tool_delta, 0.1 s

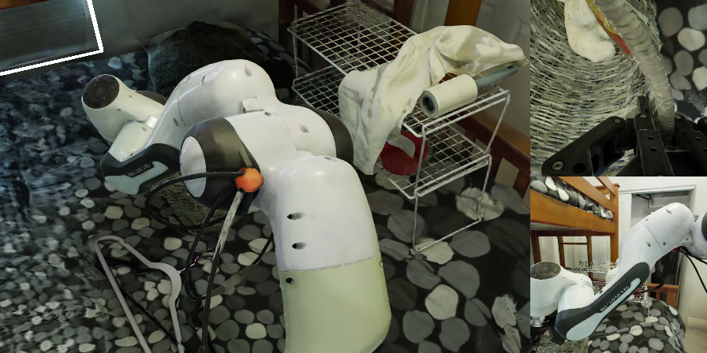R -293 786 934, 0 88 47, -76 31 -57, 11. Camera 990, -1 67 75, 100 1 0

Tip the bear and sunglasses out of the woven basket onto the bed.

R501501499500501500489
